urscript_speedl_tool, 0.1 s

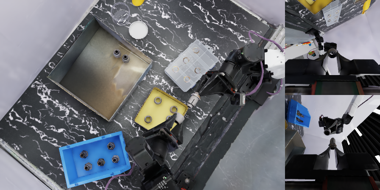R 186 740 106, -59 -9 -81, 41 -89 -21, 18. L 105 753 21, 33 63 70, -64 -39 66, 31. Camera 1027, 0 99 14, 100 0 0

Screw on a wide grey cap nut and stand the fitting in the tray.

speedl(in_tool([-0.004, -0.014, 0.064, 0.08, -0.03, 0.03]), a=5) # right
rq_move(255) # right
speedl(in_tool([-0.002, -0.003, 0.025, -0.05, 0.08, 0.36]), a=5) # left
rq_move(255) # left
